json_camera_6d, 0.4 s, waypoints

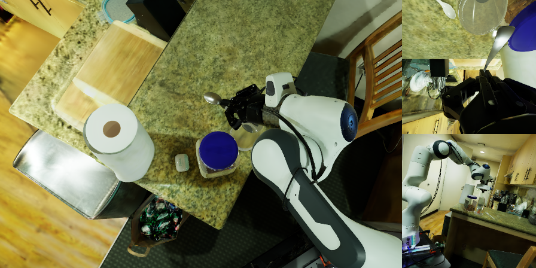R 68 -82 798, -60 -18 78, -52 83 -20, 8. Camera 997, 0 -26 -97
{"arm": {"position": [0.068, -0.082, 0.798], "rotation": [0.608, 0.525, 0.596, -0.517, 0.831, -0.205], "gripper": 0.008}}

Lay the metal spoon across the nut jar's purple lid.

{"arm": {"position": [0.051, 0.013, 0.780], "rotation": [0.522, 0.629, 0.576, -0.660, 0.725, -0.194], "gripper": 0.000}}
